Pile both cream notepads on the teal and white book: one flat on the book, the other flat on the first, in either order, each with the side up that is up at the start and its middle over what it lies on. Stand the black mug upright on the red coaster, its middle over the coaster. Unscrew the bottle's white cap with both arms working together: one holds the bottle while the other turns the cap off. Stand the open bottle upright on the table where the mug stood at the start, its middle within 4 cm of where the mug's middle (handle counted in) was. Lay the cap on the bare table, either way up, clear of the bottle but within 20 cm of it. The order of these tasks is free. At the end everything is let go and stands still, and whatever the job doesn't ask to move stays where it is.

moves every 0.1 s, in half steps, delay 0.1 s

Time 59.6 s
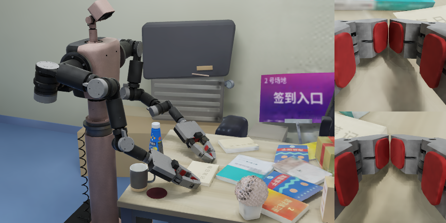C520 R535726634582555516512510401012e442609620 L557727693553547430424489436012e457674806

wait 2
R500502500
R500504500
R501506502
R501506502
R500504500
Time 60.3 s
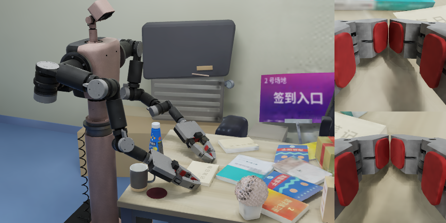C520 R535726634582555516512510401012e442609620 L557727693553547430424489436012e457674806

R500504500
R500506500
R500506500
R500500500
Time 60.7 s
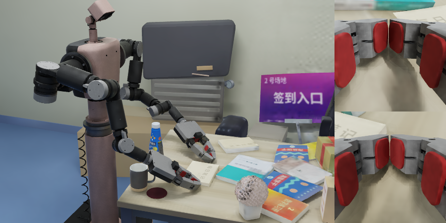C520 R535727634582555516512510401012e442610620 L557727693553547430424489436012e457674806

R500500500500500500500
R503492501
hold
hold
